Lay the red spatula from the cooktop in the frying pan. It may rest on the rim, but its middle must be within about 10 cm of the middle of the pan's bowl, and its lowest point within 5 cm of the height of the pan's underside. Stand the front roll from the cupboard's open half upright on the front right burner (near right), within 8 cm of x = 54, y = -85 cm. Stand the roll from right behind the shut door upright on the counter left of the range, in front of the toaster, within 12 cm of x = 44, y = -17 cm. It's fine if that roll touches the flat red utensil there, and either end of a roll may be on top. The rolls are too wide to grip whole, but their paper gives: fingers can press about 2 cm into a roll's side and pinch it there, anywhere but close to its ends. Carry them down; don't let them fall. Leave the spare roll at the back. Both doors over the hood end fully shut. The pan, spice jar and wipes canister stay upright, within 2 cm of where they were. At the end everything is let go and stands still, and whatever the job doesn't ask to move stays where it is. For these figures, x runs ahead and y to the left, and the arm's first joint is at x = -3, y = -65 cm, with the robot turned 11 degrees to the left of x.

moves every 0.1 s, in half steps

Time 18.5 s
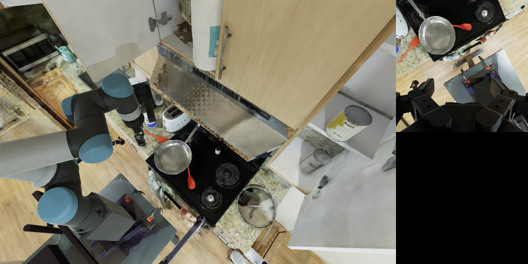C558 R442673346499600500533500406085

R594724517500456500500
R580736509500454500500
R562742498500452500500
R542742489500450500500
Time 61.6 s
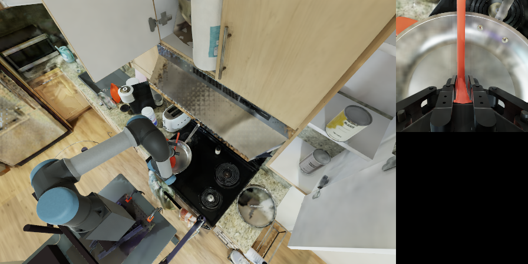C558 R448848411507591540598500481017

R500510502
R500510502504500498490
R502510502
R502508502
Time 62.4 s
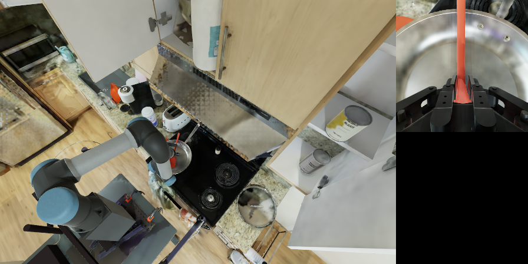C558 R448851411508591541598500481017

R500508502
R500508502
R502508502
R502506502
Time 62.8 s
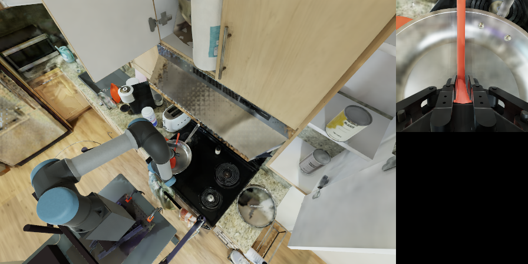C558 R448852411508590543598500481017

hold
R502502502502500500526
R500500502500500500526
R500500502500500500526
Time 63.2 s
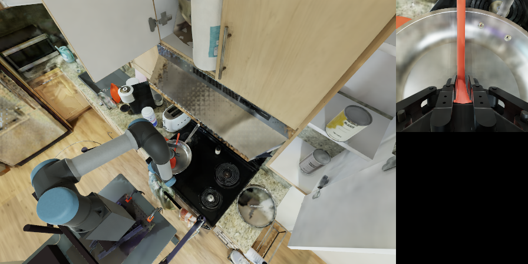C558 R449852411508590543598500481017

R500498502500500500526
R500500500500500500520
R500500500500500500505
hold
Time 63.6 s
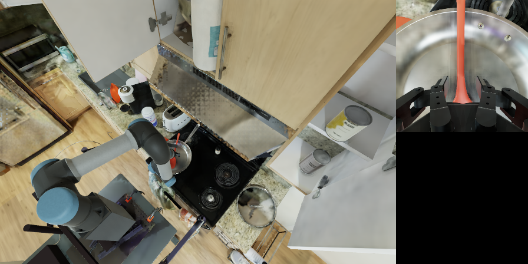C558 R449852411508590543598500481042

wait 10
R502496502
R508482504496500500500
R516462508492502502500
R524436513486504502500
R532406515482508503500
R538376515476510503500
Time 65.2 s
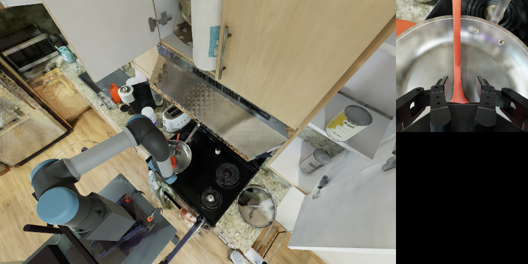C558 R451846412508592538598500479042

R538344511470512503500
R532316503466512505500
R522288491462512503500
R509264474458512503500
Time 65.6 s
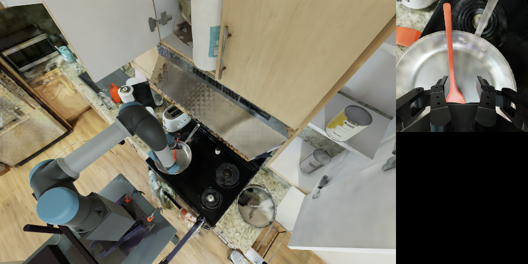C558 R455826412507597525597499475042

R491244454454514503500
R487296458464510501500
R472286439462510499500
R457276419460510499500
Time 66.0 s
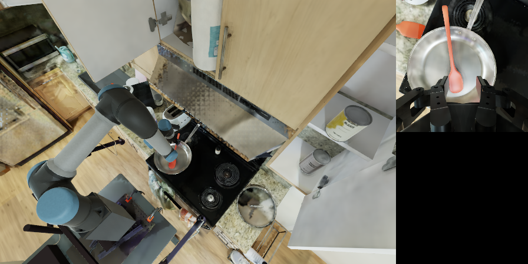C558 R454799407508599508595495471042

R439252392454510497500
R447300406464508497500
R434290386460506495500
R420288365460504495500
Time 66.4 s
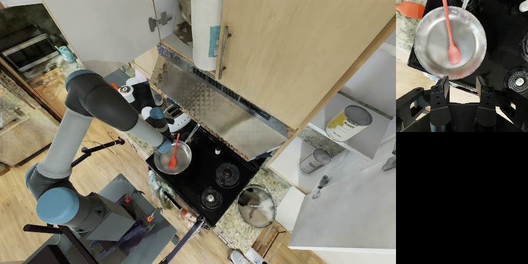C558 R448776397508599493594490469042

R433332388468504495500
R420322365464504493500
R411320347462502491500
R426358376470502493500
